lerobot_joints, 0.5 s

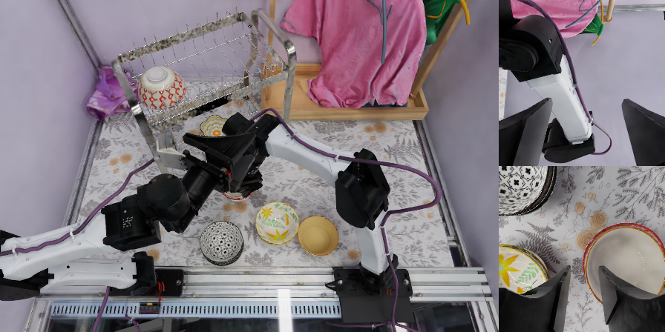R joints 49 117 101 -65 -30 -67, 230 48 120, -28 43 -86, 87 49 -3, 32. L joints -76 53 59 -7 -44 -90, 166 27 429, 86 -51 2, -3 -1 100, 77. Camera -181 12 965, 50 1 -87, 0 -100 -1
{"right_j1.pos": 48.9, "right_j2.pos": 117.0, "right_j3.pos": 101.5, "right_j4.pos": -65.1, "right_j5.pos": -30.1, "right_j6.pos": -67.0, "right_grip.pos": 35, "left_j1.pos": -76.0, "left_j2.pos": 52.8, "left_j3.pos": 59.5, "left_j4.pos": -7.3, "left_j5.pos": -44.4, "left_j6.pos": -89.7, "left_grip.pos": 84}

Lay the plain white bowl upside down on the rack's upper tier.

{"right_j1.pos": 48.7, "right_j2.pos": 117.2, "right_j3.pos": 94.4, "right_j4.pos": -58.2, "right_j5.pos": -27.6, "right_j6.pos": -68.3, "right_grip.pos": 36, "left_j1.pos": -76.0, "left_j2.pos": 52.8, "left_j3.pos": 59.5, "left_j4.pos": -7.3, "left_j5.pos": -44.4, "left_j6.pos": -89.7, "left_grip.pos": 85}
